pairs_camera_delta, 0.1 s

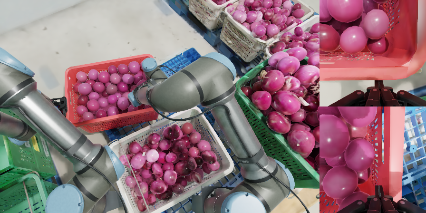R -17 -88 1265, 12 37 92, 97 -25 -2, 0. L -570 63 1188, 6 38 92, 23 90 -38, 0. Camera 1396, 1 -40 -92

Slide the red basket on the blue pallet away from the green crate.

R: position x=+13 y=-2 z=+2 rotation rx=+0.1 ry=-0.3 rz=-0.9 grip=+1 | L: position x=+15 y=+7 z=-2 rotation rx=-0.2 ry=+0.3 rz=-1.0 grip=-1
